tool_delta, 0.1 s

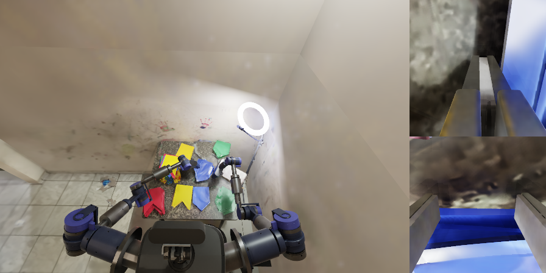R 103 1330 662, -28 95 15, -46 1 -89, 51. L -70 1330 721, 26 93 26, 95 -19 -27, 0. Camera 1356, 1 78 63, 100 -2 0

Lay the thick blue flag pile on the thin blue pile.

R498500500499499500499 L500502500499501499500
